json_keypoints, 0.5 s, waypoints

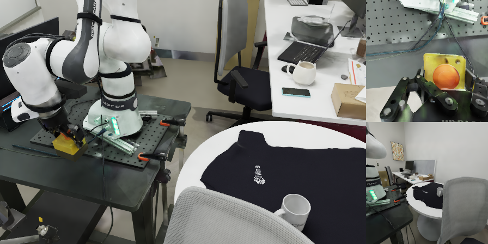R -50 -252 242, 3 24 -97, 99 -11 0, 76. Camera 517 -877 907, -24 76 -61, 95 31 0
{"arm": {"points": [-53.5, -280.8, 358.1, -97.5, -246.3, 241.5, -1.9, -256.9, 242.0]}}

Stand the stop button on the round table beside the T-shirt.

{"arm": {"points": [-7.7, -299.3, 375.9, -34.0, -268.7, 259.5, 21.9, -271.5, 259.6]}}
